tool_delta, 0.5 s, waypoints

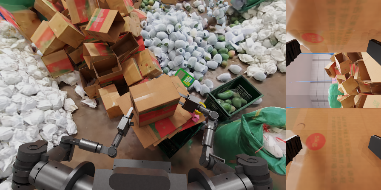R 259 1116 615, -86 0 51, 0 100 0, 96. L -73 1118 488, 40 0 92, 0 100 0, 96. Camera 2031, 1 87 49, 100 -1 0

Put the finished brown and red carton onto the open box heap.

R495500504500500500499 L505500504500500499500
